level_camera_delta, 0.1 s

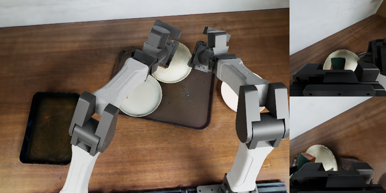R 175 849 466, -20 77 61, 93 35 -13, 27. L 57 809 482, 37 66 66, 86 3 -51, 38. Camera 884, -2 93 36, 100 2 0

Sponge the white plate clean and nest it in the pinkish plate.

R498501502501502500501 L500500500500500500462
